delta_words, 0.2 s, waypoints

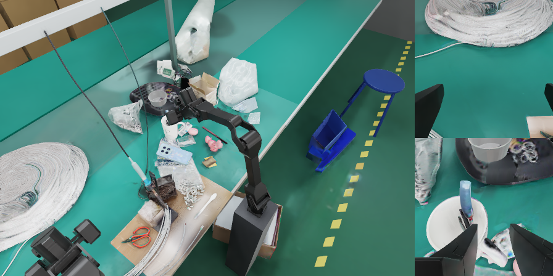R -132 885 931, -47 64 61, 82 6 56, 26. L -421 778 266, -61 64 47, 61 0 79, 86. Camera 1052, 0 75 66, 100 0 0

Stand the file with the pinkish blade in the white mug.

R right 63 down 20 near 10 tipnear 3 ccw 3 tipright 9 close 1 L right 0 open 1
